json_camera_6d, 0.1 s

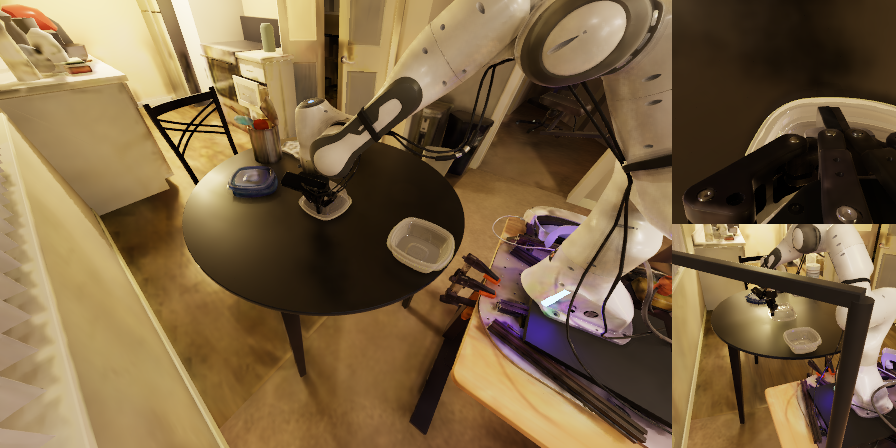R -56 -49 798, 2 69 72, -90 -31 31, 0. Camera 555, 2 -72 -69
{"arm": {"position": [-0.056, -0.049, 0.798], "rotation": [-0.438, 0.655, -0.615, -0.899, -0.308, 0.312], "gripper": 0.000}}

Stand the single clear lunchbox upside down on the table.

{"arm": {"position": [-0.036, -0.061, 0.796], "rotation": [-0.341, 0.666, -0.664, -0.940, -0.241, 0.241], "gripper": 0.000}}
